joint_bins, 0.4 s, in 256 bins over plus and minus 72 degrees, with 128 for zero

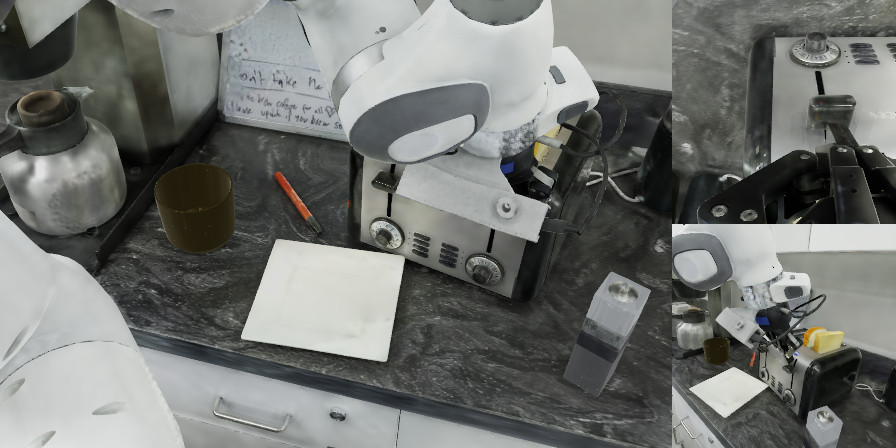R joints -43 -16 11 -152 32 158 -46, 425 -262 184, 42 -10 -90, 24 97 0, 0. Camera -210 -244 700, 71 19 -68, 26 -96 0

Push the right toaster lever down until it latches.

129 131 128 127 132 132 125 1
